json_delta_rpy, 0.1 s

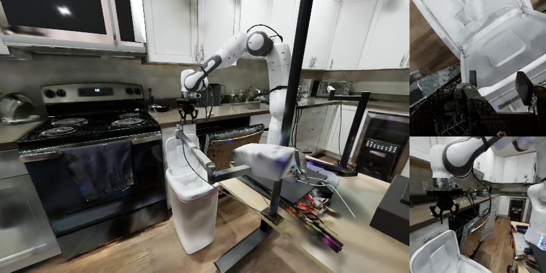R 518 273 21, -2 1 -100, 67 75 -1, 49. Camera -461 827 323, 77 -54 -34, -58 -82 0

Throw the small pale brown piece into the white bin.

{"arm": {"position": {"x": 12.4, "y": -3.7, "z": 4.7}, "rotation": {"roll": 0.0, "pitch": -0.3, "yaw": 0.5}, "grip": 0.56}}
